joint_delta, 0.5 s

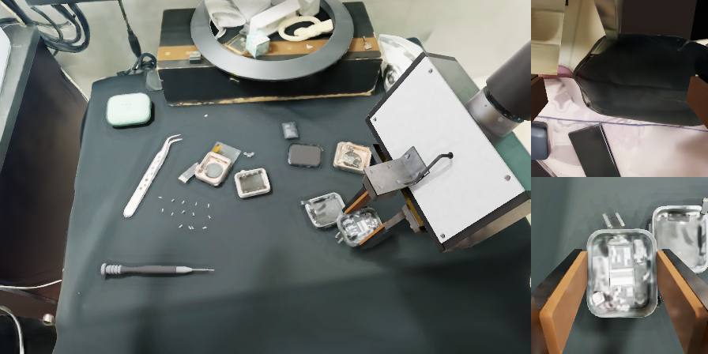R joints 147 -97 -113 -50 40 98 -73, 538 -66 38, -7 42 -91, 99 17 0, 34. L joints 53 103 66 100 -157 112 26, 481 485 80, 29 2 -96, 5 -100 -1, 74. Camera 382 61 433, 49 -8 -87, -15 -99 0

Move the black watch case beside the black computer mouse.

R489512534490481525454489
